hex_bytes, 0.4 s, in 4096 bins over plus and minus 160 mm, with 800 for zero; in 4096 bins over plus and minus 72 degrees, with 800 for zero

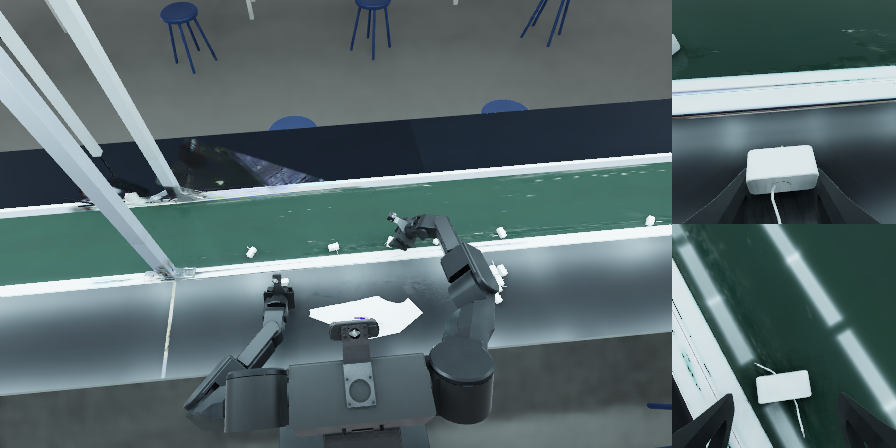R 185 1217 766, -52 82 24, 43 0 90, 65. L -222 1243 589, 0 50 86, 100 0 0, 38. Camera 1263, -2 82 56, 100 3 0

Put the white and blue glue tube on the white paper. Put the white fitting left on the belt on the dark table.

7E77E78F77FE7FE80057D7DA8028147F47F8801B9F
